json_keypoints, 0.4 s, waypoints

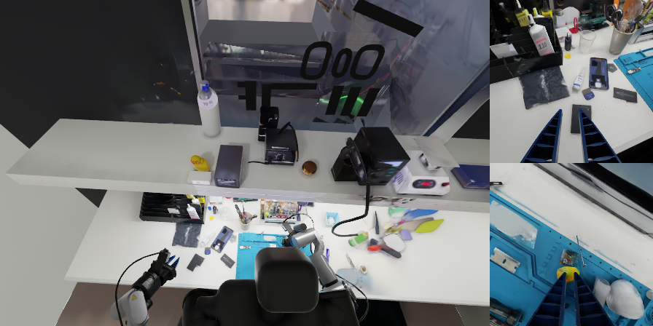R 388 -195 16, 27 16 -95, 50 -87 0, 10. L 239 407 229, 74 -32 -59, -38 -93 3, 20. Camera -42 78 1303, 64 -1 -77, -1 -100 1
{"right": {"points": [356.2, -213.9, 130.4, 380.9, -182.3, 16.3, 395.8, -208.1, 16.3]}, "left": {"points": [149.9, 444.5, 299.5, 231.5, 387.9, 229.2, 246.6, 425.2, 228.2]}}

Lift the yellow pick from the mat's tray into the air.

{"right": {"points": [355.4, -213.1, 137.5, 373.2, -169.8, 23.3, 402.0, -220.1, 23.4]}, "left": {"points": [150.0, 444.5, 299.7, 231.5, 387.9, 229.3, 246.6, 425.1, 228.3]}}
